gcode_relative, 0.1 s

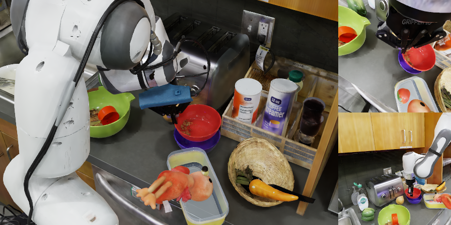R 473 195 95, 17 -13 -98, 70 -68 21, 2. Camera -175 -479 978, 50 54 -68, 73 -68 0

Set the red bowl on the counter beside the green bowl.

G91 G1 X0.0 Y0.0 Z0.0 A-0.2 B-0.3 C-0.3 S0.1
